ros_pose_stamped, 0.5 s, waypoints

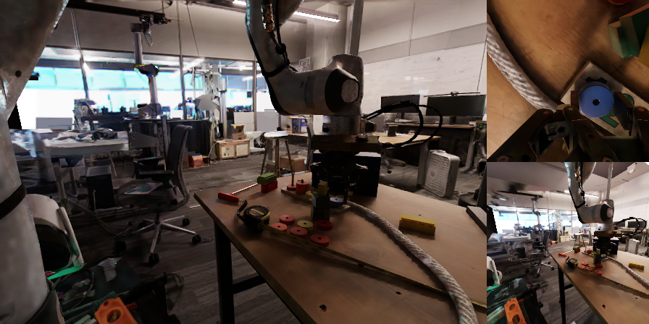R 643 7 31, 0 0 -100, -44 90 0, 35. Camera 65 -296 269, 64 74 -22, 76 -65 -2
pose: {position: {x: 0.6431, y: 0.0072, z: 0.0314}, orientation: {x: 0.225, y: -0.974, z: 0.001, w: 0.000}}
gripper: {position: 0.0355}

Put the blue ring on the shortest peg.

pose: {position: {x: 0.6418, y: 0.0071, z: 0.0262}, orientation: {x: 0.225, y: -0.974, z: 0.000, w: 0.000}}
gripper: {position: 0.0492}
